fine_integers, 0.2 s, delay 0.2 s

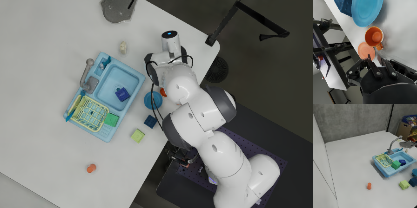R 355 -254 33, -42 40 -82, 59 -56 -58, 34. Camera 391 -66 1319, 1 -4 -100, -88 -48 1
35489,-25426,3293,-23506,-10056,3220,3446

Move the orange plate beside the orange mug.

34625,-24582,2481,-23507,-10057,3218,3426
